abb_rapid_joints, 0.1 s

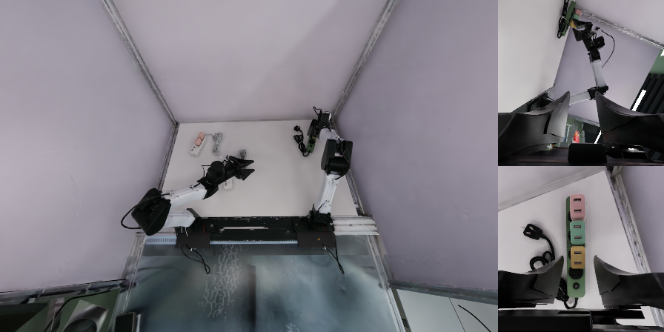R joints -10 126 93 -11 8 8, 557 -413 73, 70 -25 -67, -34 -94 0, 59. L joints -41 72 27 33 11 -104, 246 8 214, 60 -77 -19, 33 3 94, 48. Camera -190 -9 958, 50 3 -86, 0 -100 -4
T_ROB_R: MoveAbsJ [-9.6,125.5,92.9,-11.2,7.8,8.0], vmax, fine, tool0;
T_ROB_R: g_MoveTo 58.9;
T_ROB_L: MoveAbsJ [-40.7,71.6,26.7,33.2,11.1,-103.7], vmax, fine, tool0;
T_ROB_L: g_MoveTo 47.5;

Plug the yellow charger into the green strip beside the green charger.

T_ROB_R: MoveAbsJ [-9.3,118.3,97.7,-20.2,8.0,8.1], vmax, fine, tool0;
T_ROB_R: g_MoveTo 59.9;
T_ROB_L: g_MoveTo 48.5;
